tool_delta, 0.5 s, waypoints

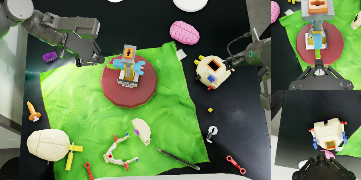R 261 802 342, -15 94 31, -88 2 -48, 0. L -93 795 340, 69 71 -17, -24 0 -97, 0. Camera 891, 0 95 31, 100 0 0

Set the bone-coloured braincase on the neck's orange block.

R507520490495500489515 L500500500500500500500
